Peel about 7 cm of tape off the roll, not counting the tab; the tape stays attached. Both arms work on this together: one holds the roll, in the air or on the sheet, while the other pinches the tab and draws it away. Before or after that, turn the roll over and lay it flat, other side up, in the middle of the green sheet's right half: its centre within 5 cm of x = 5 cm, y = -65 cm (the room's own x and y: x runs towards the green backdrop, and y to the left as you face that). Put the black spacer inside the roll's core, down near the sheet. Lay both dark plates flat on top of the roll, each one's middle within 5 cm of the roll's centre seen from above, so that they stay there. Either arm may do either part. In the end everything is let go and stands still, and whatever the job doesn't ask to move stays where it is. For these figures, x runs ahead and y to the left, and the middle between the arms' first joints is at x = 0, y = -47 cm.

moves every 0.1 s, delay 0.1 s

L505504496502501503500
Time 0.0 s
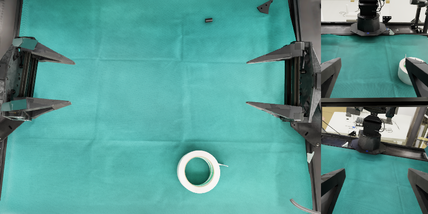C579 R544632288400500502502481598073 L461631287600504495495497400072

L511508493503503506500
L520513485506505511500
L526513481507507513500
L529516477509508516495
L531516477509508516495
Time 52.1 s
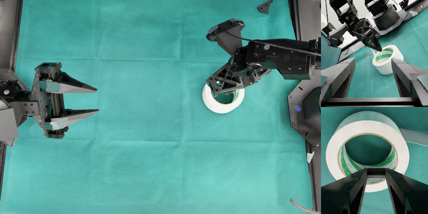C579 R551687300504600500592496540020 L470644281600501497497556417039

R497520497
R498519498
R498514498
R499512498
R500511498
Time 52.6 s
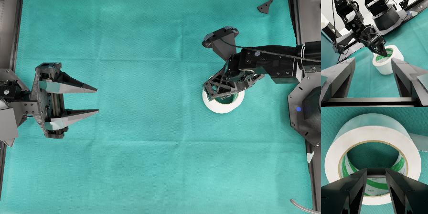C579 R550694299504600499592497540020 L470644281600501497497556417039

R500511498
R499510498
R499506498
R500506498
R500507498
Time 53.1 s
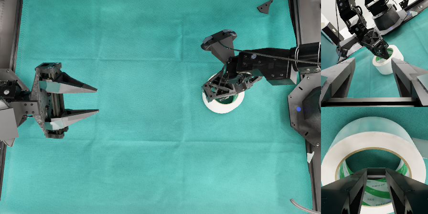C579 R550698299504600499592497540020 L470644281600501497497556417039

R500508498
R500504498
R500502498
R500501498
R499501498
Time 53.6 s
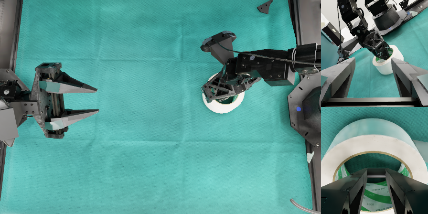C579 R550700299504600499592497540020 L470644281600501497497556417039

R499500498500499501514
R500500498500499501506
hold
hold
hold
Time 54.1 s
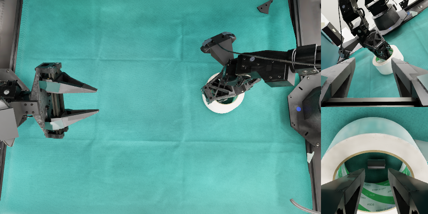C579 R550700299503600499591497541026 L470644281600501497497556417039

hold
hold
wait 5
R500495500
R499490501
R500482500
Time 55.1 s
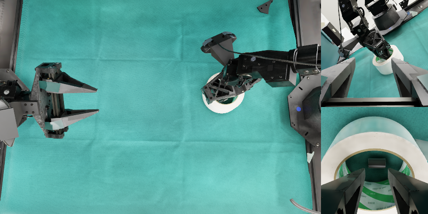C579 R550699299503600499591498541026 L470644281600501497497556417039

R499476500
R496471503
R496470505
R500475516501501505500
R503480527502502509500
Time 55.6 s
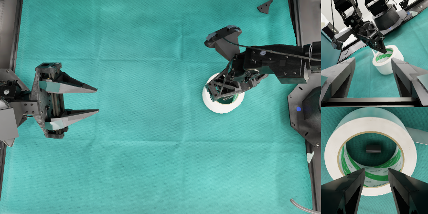C579 R551690299503600499591498542026 L470644281600501497497556417039

R508489538504503511500
R512497541505503511500
R512500541506503511500
R514502542507503510510
R517503542508503509510
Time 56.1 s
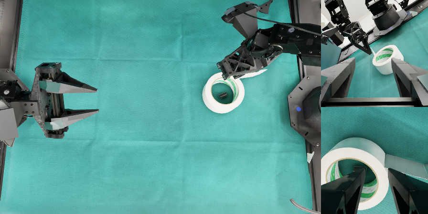C579 R554686314486599506590510542028 L470644281600501497497556417039

R518503542509504509506
R512502529506503506500
R513503528507503505519
R517503531509503505519
R521503539511504506511
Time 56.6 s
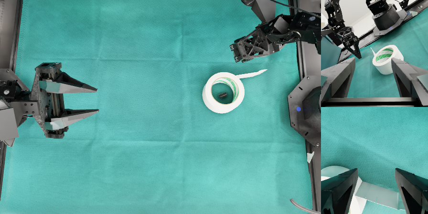C579 R561687327476595517590515542048 L470644281600501497497556417039

R516502529508503504500
R517503527508503503515
R520504529510503503515
R525504535513504504508
R529503537514505503505
